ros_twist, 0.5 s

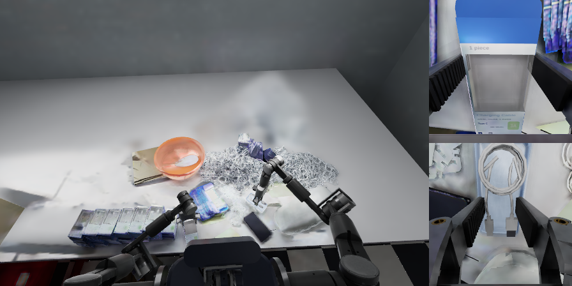R 524 -273 61, 0 0 -100, 73 -68 0, 39. L 434 146 9, 0 0 -100, 18 -98 0, 69. Camera -88 20 1280, 67 -3 -74, -6 -100 -1

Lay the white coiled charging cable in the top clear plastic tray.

right_twist: {linear: {x: -0.004, y: 0.004, z: -0.008}, angular: {x: 0.00, y: 0.00, z: 0.00}}
right_gripper: {position: 0.033}
left_twist: {linear: {x: 0.000, y: 0.000, z: 0.000}, angular: {x: 0.00, y: 0.00, z: 0.00}}
left_gripper: {position: 0.063}
